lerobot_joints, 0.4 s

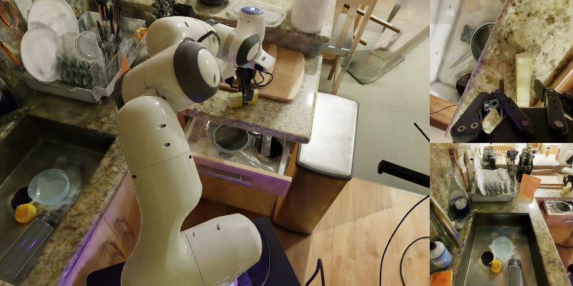R joints 4 48 -45 -91 37 120 45, 581 -358 196, -3 1 -100, 99 -14 -3, 57. Camera -162 22 1003, 57 -21 -80, -33 -94 1
{"j1.pos": 4.3, "j2.pos": 47.5, "j3.pos": -45.2, "j4.pos": -90.9, "j5.pos": 37.3, "j6.pos": 120.3, "j7.pos": 44.6, "grip.pos": 65}

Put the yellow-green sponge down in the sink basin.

{"j1.pos": 3.5, "j2.pos": 48.2, "j3.pos": -44.2, "j4.pos": -91.3, "j5.pos": 38.8, "j6.pos": 122.8, "j7.pos": 42.5, "grip.pos": 4}
